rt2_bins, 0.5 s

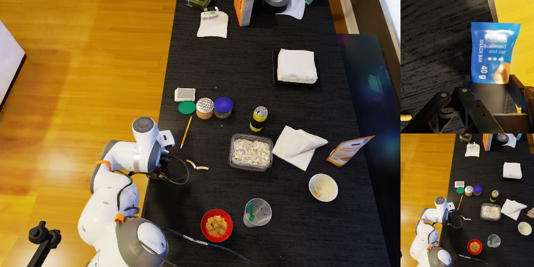R 519 432 30, -1 1 -100, 10 100 1, 48. Camera 170 128 1137, 43 13 -89, 29 -96 0

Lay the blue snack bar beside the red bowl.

0 119 120 134 128 127 133 116
